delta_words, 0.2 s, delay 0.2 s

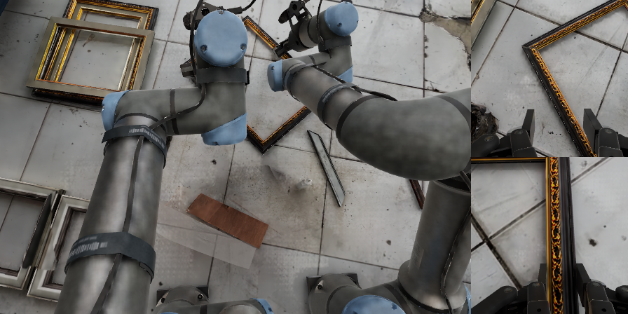R 182 810 605, -33 87 37, 75 0 67, 29. L -38 618 389, -11 91 40, 97 0 25, 49. Camera 830, 4 97 26, 100 -4 0

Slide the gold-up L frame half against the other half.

R near 5 close 29 L right 0 tipaway 0 close 1
